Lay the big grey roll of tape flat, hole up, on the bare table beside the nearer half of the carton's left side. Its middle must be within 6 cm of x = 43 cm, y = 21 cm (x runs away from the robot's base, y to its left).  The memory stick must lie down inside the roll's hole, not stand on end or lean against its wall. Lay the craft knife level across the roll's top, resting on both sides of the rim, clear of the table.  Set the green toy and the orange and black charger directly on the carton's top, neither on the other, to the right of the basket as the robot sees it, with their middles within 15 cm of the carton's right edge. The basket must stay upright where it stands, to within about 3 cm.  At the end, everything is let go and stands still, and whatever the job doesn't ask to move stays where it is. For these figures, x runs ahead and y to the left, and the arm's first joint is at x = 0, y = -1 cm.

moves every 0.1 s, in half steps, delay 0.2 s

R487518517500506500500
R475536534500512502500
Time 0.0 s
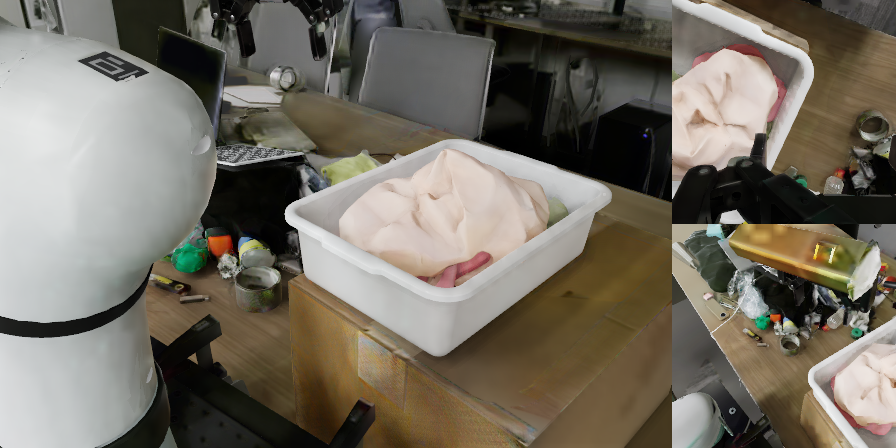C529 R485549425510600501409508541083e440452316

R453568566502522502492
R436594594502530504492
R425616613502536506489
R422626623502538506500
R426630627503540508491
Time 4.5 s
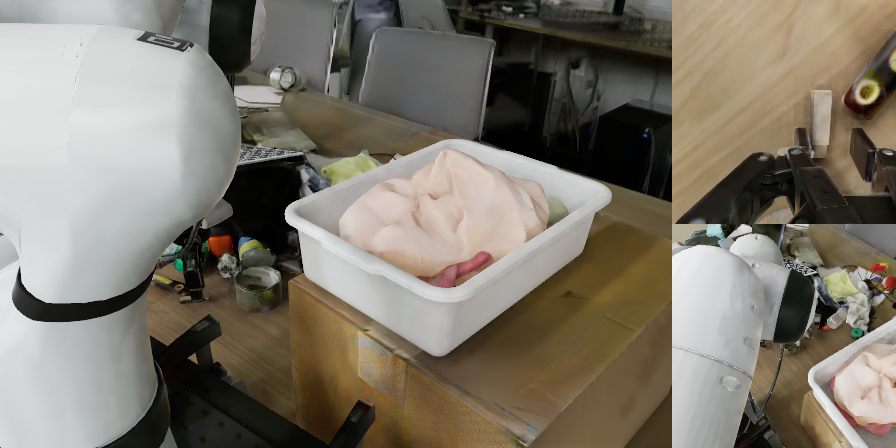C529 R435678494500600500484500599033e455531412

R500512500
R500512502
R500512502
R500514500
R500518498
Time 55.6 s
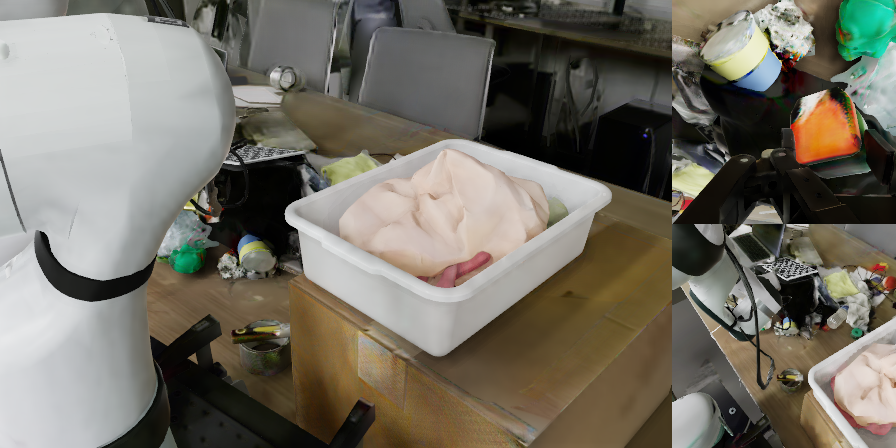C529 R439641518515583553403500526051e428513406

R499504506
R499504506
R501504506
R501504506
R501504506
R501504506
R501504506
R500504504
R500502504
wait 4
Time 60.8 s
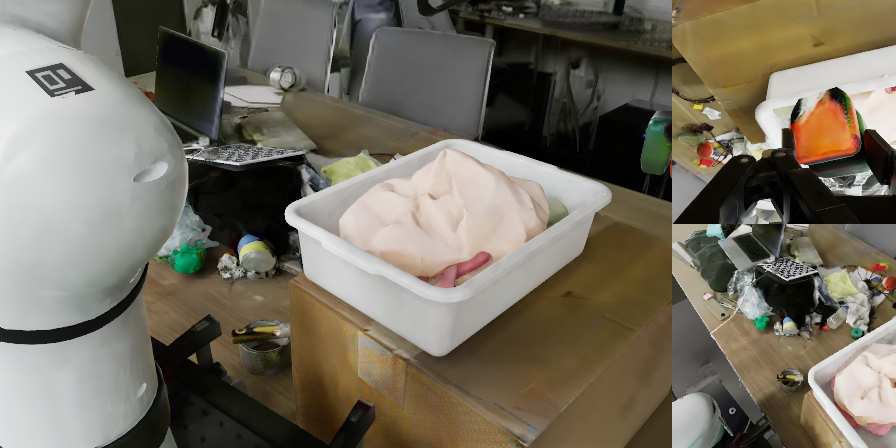C529 R588569393472585545413498451051e495464352

R472668554510488499490
R470634549510492499490
R471606539510494499490
R476574530510494497490
R480554528512496497490
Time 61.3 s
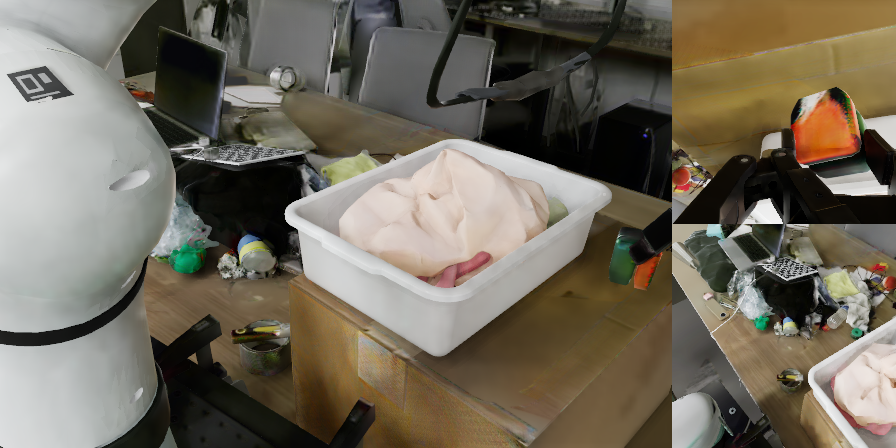C529 R585598398469584544415496448051e506475360

R484526525512496497490
R484508525512496497490
R486496523512496499490
R486494523512496499490
R484494525512496499490
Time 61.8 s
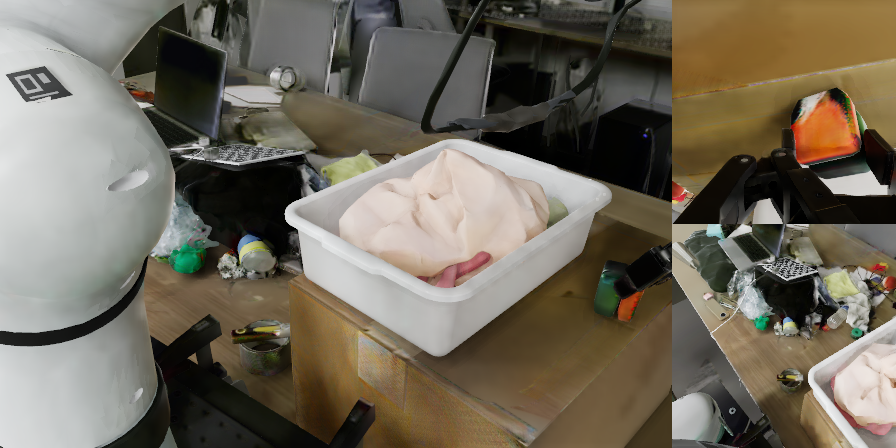C529 R584605398469585544415496447051e509479362

R484494525510496499490
R486494519508496499490
R487494511506498499490
R490494505
R494494501
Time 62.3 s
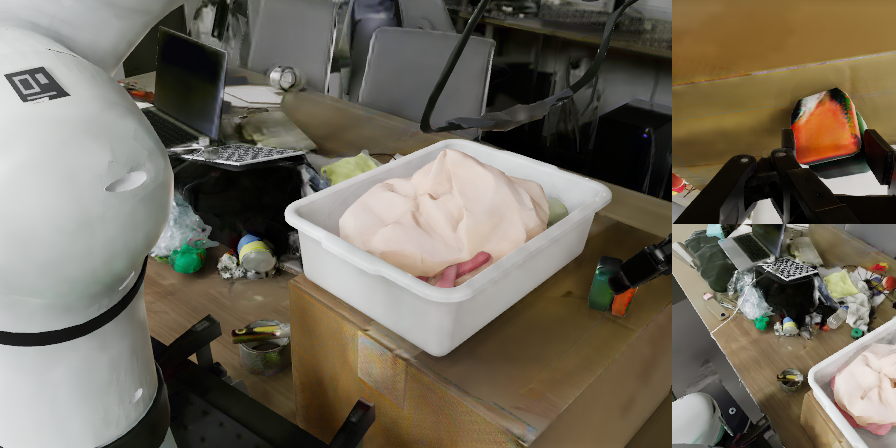C529 R583606401469583547416499446051e509479362

R496492498
R496492498
R498492500
R498494500
hold
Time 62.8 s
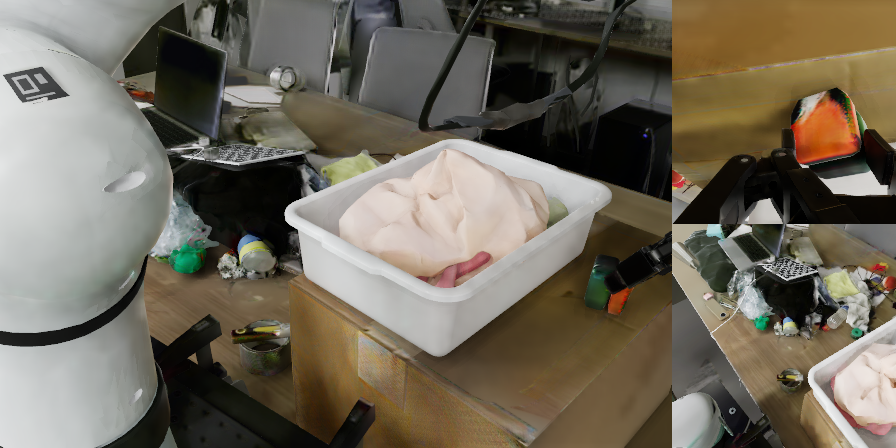C529 R583605401469582547416500446051e509478362

hold
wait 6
R502508500
R500514500
R500514500
R502514500
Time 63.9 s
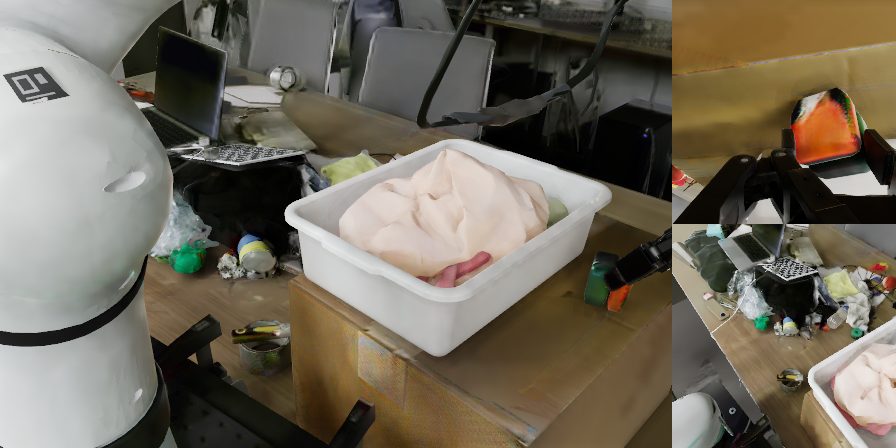C529 R582604401469582548416500446051e508478362

R504512500500500500522
R504510500500500500522
R504510500500500500522
R504510500500500500516
R504510500500500500508
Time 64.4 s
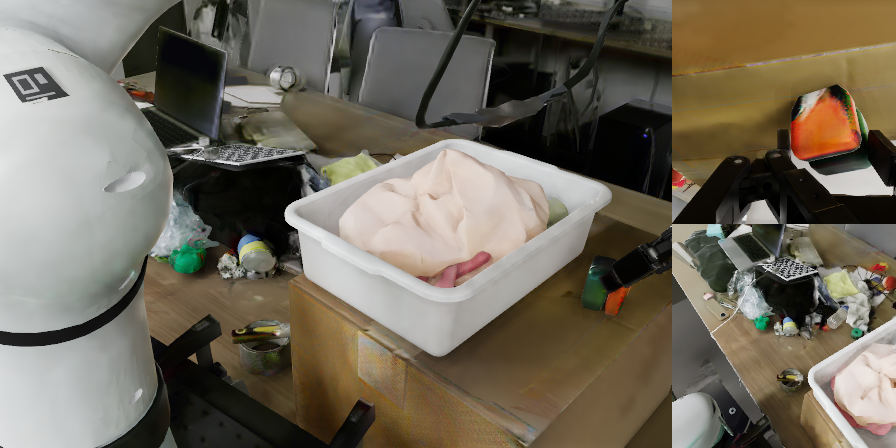C529 R582605401469582547416500446069e508478362

R504508500
R504506500
R504504502
R506500503
R506500503
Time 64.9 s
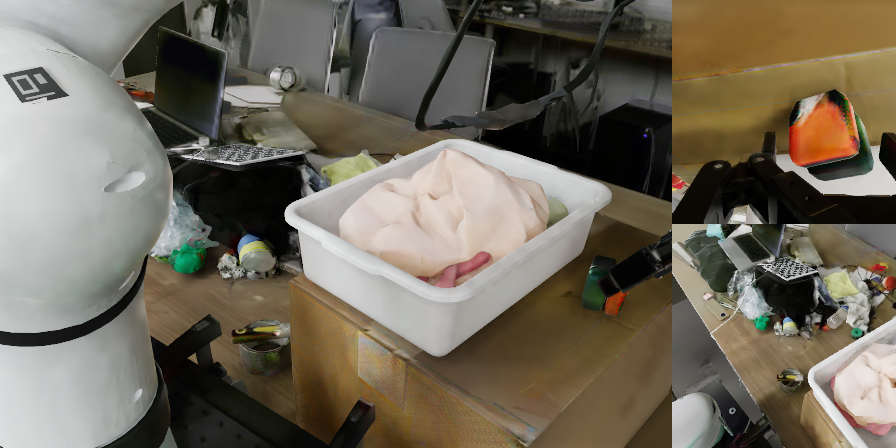C529 R582606401469583547416499446073e509478362

R506498501
R504498502
R511476487498500498500
R518452472494502499500
R521400462490504497500
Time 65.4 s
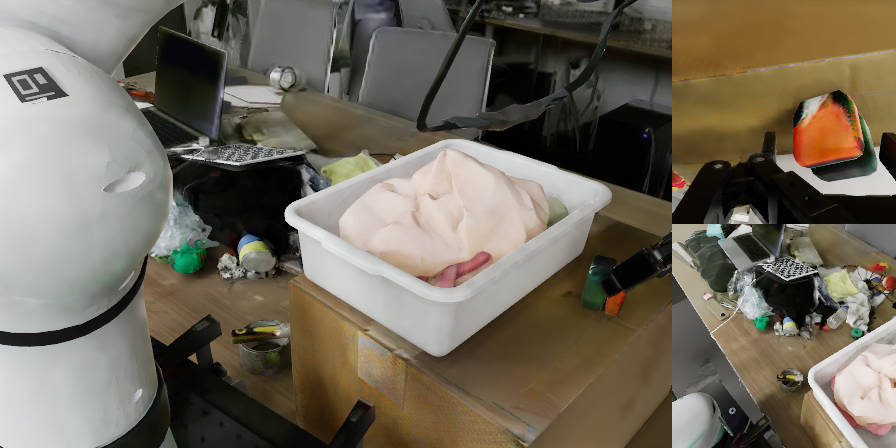C529 R583606401470583548416500446073e508477361

R516352454486506497500
R494312472484508497500
R471290490484508499500
R416322529484510499500
R368366555482510500500
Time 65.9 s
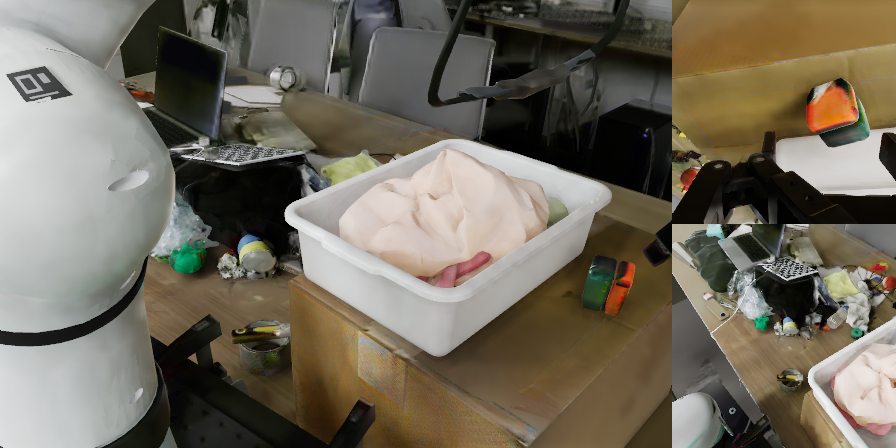C529 R591584396476587543415502448073e501470357

R326428575482510502500
R308472582482512498500
R302496583482512498500
R304502579482512496500
R308498576484512495500
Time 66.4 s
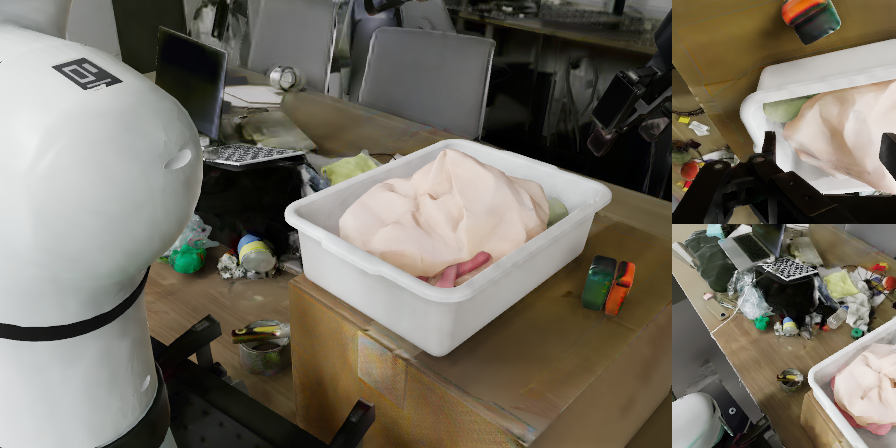C529 R569568413481592535412500452073e482457350

R314494574483512493500
R319492571485512493500
R323494571485512491500
R327502573485512491500
R331510572483512491500
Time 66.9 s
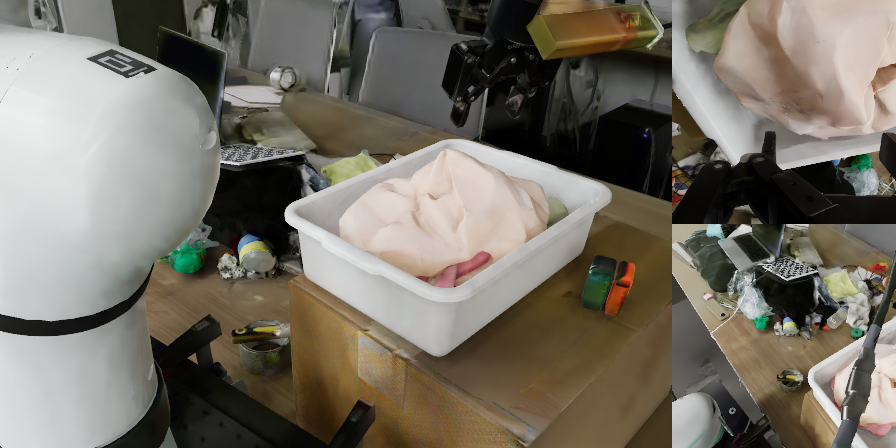C529 R537568434485595526410498456073e470452345

R338524574483512491500
R346534575483514489500
R354548576485514491500
R362564580485512491500
R371580583492510495500
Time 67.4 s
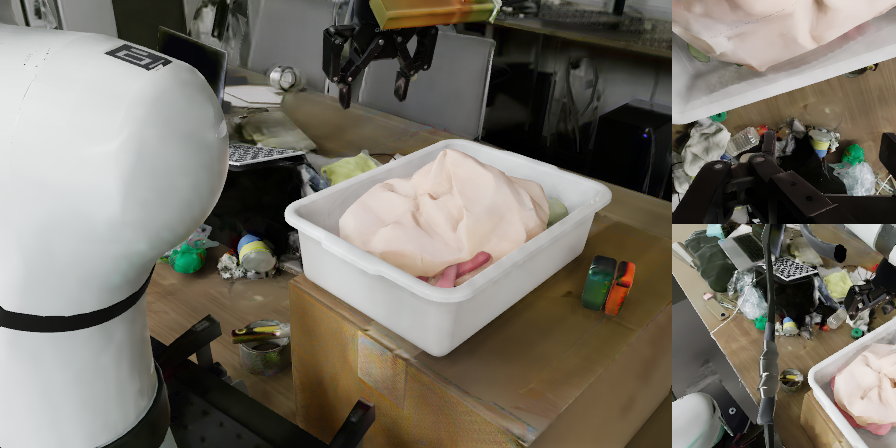C529 R505571452491598518408499461073e464451347

R377592589498508496500
R385604592502506498500
R389612594504506500500
R393622593504506502500
R394628595506506503500e507572628
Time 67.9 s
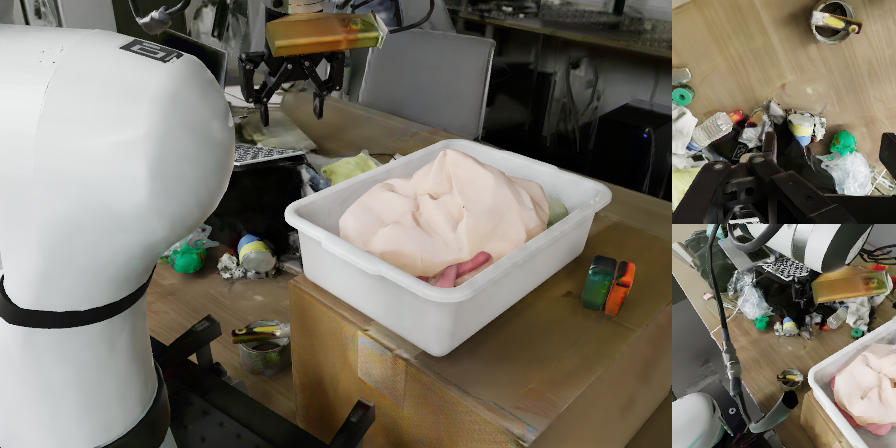C529 R479586468493598519407500463073e462456362

R398636595506506503500e505584632
R401642593508504503500
R407644592508504503500
R408646594508504503500
R404646596508502503500
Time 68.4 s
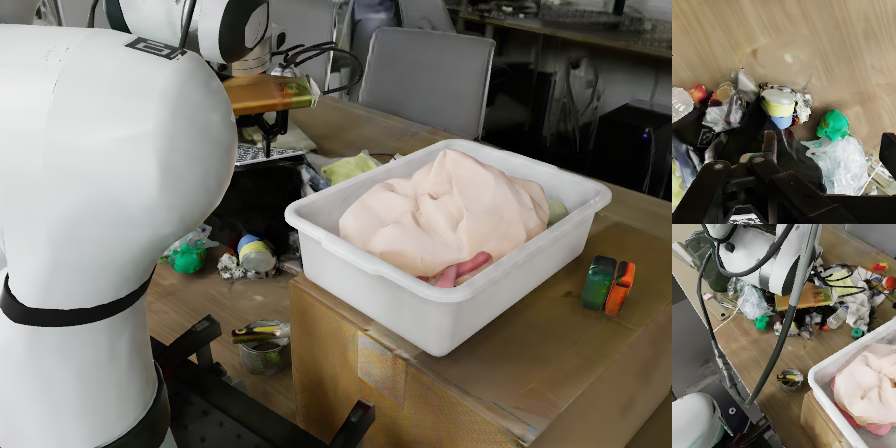C529 R457611486490596525407499464073e461472386

R400646597508502501500
R402648599508502501500
R406652598510502501500
R422652595510502499500
R437652590508502497500
